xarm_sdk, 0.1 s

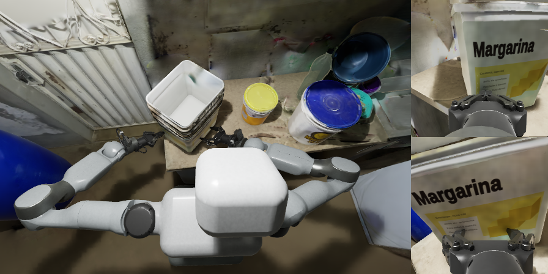R 445 6 88, 47 74 -48, 76 -61 -20, 89. L 449 225 92, 55 -74 -38, -80 -60 1, 0. Camera -22 27 1126, 39 -2 -92, -2 -100 1
right.set_servo_cartesian([445.2, 6.3, 88.2, -157.1, -58.9, 31.3])
right.set_gripper_position(850)
left.set_servo_cartesian([449.2, 224.6, 91.6, 177.8, -67.7, -51.2])
left.set_gripper_position(0)

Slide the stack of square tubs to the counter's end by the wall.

right.set_servo_cartesian([448.5, 31.8, 91.2, -155.5, -59.6, 27.9])
left.set_servo_cartesian([470.4, 236.1, 95.4, 180.2, -67.8, -52.4])
